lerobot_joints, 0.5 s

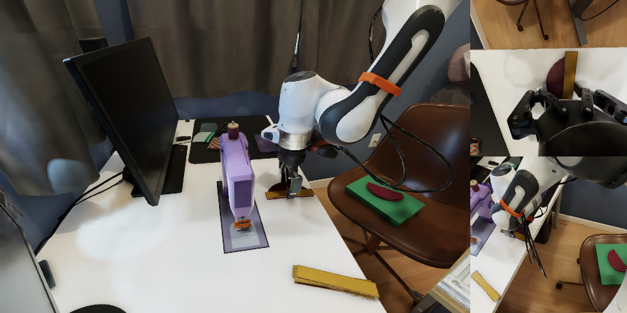R joints 13 35 20 -122 -27 152 -11, 452 318 8, -2 -1 -100, -91 41 1, 70. Camera 98 691 460, 74 -39 -55, -48 -88 -2
{"j1.pos": 12.5, "j2.pos": 34.8, "j3.pos": 20.4, "j4.pos": -121.7, "j5.pos": -27.5, "j6.pos": 151.7, "j7.pos": -10.9, "grip.pos": 79}

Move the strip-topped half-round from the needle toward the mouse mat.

{"j1.pos": 12.5, "j2.pos": 35.0, "j3.pos": 20.4, "j4.pos": -121.3, "j5.pos": -27.8, "j6.pos": 152.6, "j7.pos": -11.2, "grip.pos": 67}
